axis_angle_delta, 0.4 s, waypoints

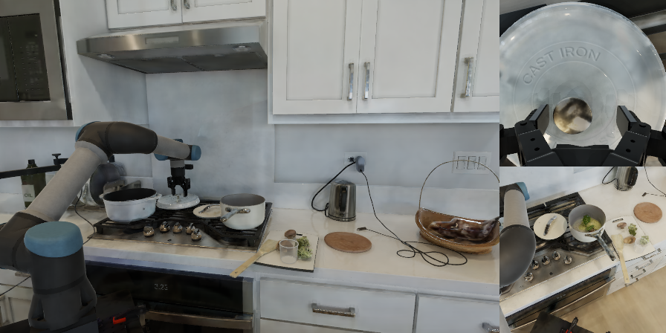R 537 619 105, 1 0 -100, 54 -84 0, 69. Camera 52 -829 512, 54 82 -17, 84 -55 -1

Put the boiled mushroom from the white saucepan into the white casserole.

position: 0.0 0.0 3.1; gripper: 6.9
